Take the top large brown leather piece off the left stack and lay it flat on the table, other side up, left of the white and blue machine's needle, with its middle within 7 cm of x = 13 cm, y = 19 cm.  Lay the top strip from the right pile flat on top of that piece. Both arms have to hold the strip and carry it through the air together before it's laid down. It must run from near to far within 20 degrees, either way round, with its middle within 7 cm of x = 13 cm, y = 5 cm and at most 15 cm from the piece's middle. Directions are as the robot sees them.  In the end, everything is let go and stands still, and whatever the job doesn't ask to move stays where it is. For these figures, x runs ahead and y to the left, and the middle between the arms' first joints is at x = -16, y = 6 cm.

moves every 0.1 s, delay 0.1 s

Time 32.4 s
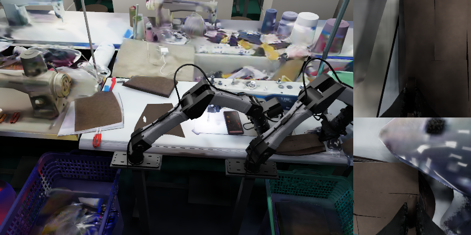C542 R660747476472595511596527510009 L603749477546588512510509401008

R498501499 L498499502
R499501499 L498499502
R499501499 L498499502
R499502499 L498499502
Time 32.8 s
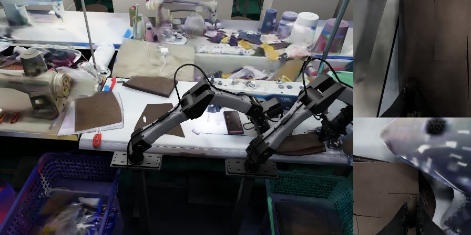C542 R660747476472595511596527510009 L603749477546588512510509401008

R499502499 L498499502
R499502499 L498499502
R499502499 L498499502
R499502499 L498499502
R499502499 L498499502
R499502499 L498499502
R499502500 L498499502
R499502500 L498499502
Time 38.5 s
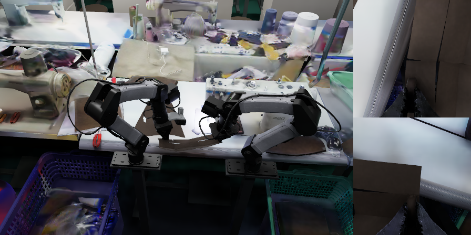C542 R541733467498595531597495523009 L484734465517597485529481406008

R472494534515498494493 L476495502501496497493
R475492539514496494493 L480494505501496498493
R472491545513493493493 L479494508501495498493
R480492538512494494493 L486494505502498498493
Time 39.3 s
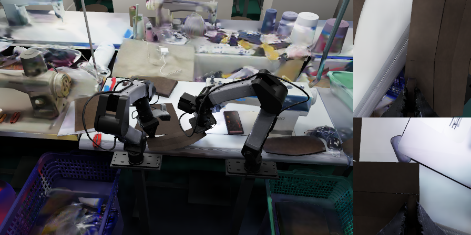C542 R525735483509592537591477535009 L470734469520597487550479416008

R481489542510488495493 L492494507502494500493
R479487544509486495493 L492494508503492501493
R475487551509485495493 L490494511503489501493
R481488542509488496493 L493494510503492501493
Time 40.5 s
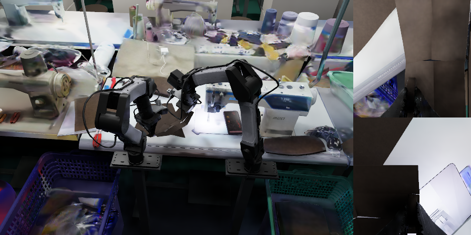C542 R511731516501593537559469575009 L474732473517598493578482441008

R508482548497474494493 L538479524509469502493
R510484546495475495493 L542480525511469502493
R513487544494475496493 L545481525512469502493
R511489532497482497493 L534483521511475499493
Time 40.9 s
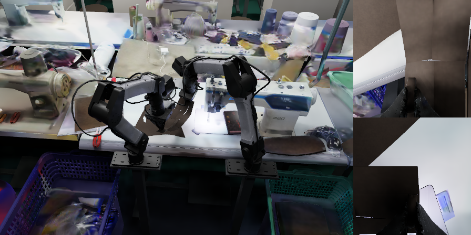C542 R512728528496596527538476589009 L485730478510599502591492459008

R512493528497483499493 L535486521512476499493
R512494528496482501493 L539489519514477500493
R509494528497485502493 L539488519514482500493
R512500528496486504493 L542492522517481499493
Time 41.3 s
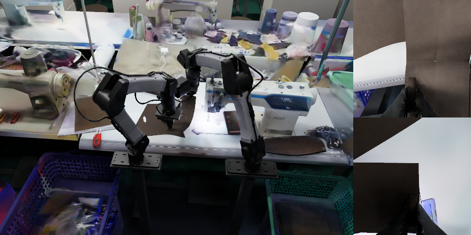C542 R514728535491598517523486596009 L495731481502599511597501474008

R513504527495486506493 L542496523518481500493
R509502523497489506493 L538495519516485498493
R510512522497490509493 L533501521519487498493
R508519522496490512493 L527506522521488498493
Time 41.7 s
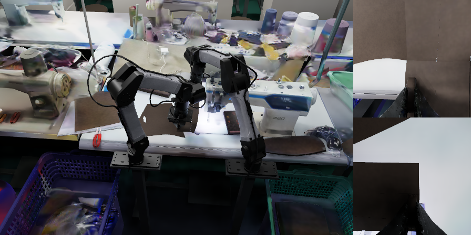C542 R518733541483598506513496599009 L502736485491597524599512489008

R501522524496491516493 L522513522522491499493
R495521523497492518493 L515517521522493498493
R493511516499494514493 L510509517517494496493
R488503517502494514493 L507505515515496496493
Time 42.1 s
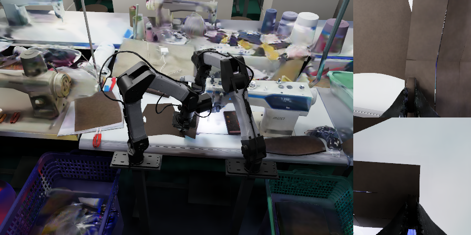C542 R519741543471596495509508599009 L503744488485593535598518495008

R487500518504495514493 L507502515514498495493
R489503517503496513493 L505503515514499496493
R493505515503498510493 L507500513512500496493
R495504515504499509493 L509497513511500495493
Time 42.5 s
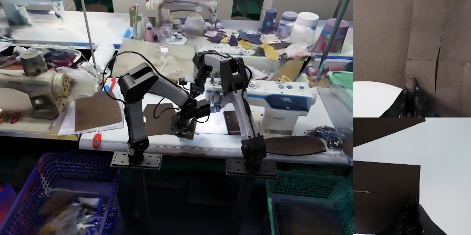C542 R515743545461592492505511599009 L500748489484590541598519497008

R495502515504499509493 L509496513511500496493
R495503514504499509493 L508497512510500496493
R496506514504499508493 L507498512510501497493
R497504513504499507493 L508496511509501497493
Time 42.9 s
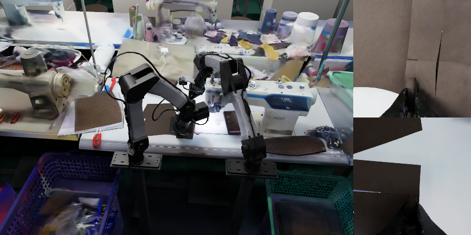C542 R513744547455589492504511599009 L499750490484588544598519498008

R499503511504499505493 L509496510508501497493
R501504511504499503493 L510496509507501497493
R502503510504499503493 L510495509507501497493
R502503509504500502493 L510494508506501497493
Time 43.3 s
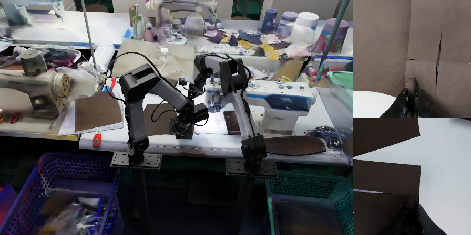C542 R513745547453588492503511599009 L499750490484588545598519498008

R502501509504500502493 L510494508506500497493
R503501508504500502493 L510493508506500497493
R503501508503500502493 L510493508506500497493
R503501508503500502493 L510493508506500496493
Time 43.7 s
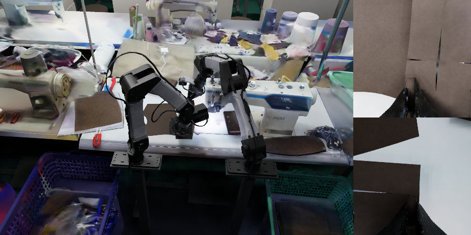C542 R513745548452588493503510599009 L499750491484587547598519498008

R503501506 L510494507505500496493
R502501504 L509495505504500496493
R501502502 L508495503502500497493
L506496502
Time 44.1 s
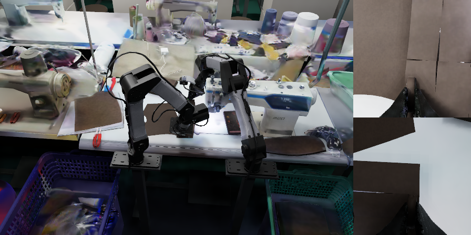C542 R514746549452587494503508600009 L500750492485586550598518498008

L505497501
L504497501
L504497501
L504497501
L503498500
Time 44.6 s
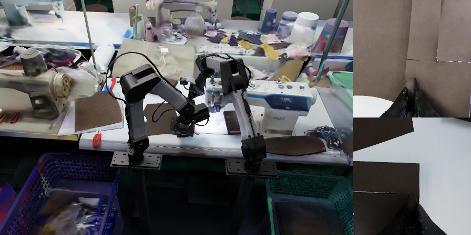C542 R513746550451587495503508600009 L501749493486585550599517499008

L502498500
hold
hold
hold
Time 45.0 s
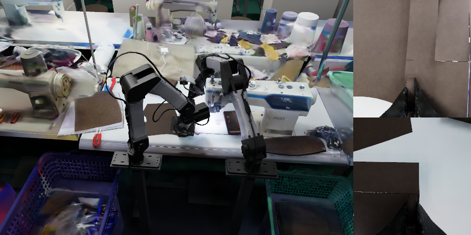C542 R513746550451587495503507600009 L502749493487585550599516499008

hold
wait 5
R500500498500500499517 L499500499500500500517
R500500498500500499517 L500500499500500500517
R499499499500500500513 L500500499500500500513
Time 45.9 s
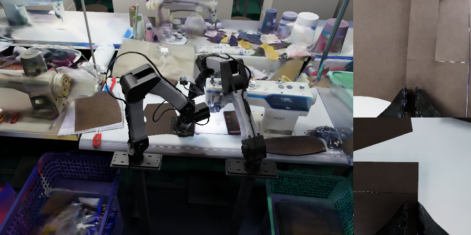C542 R514746549451587494503508600023 L501749493486585550599516499023

R499497501
R499497501
R499497501
R499493501 L500497500
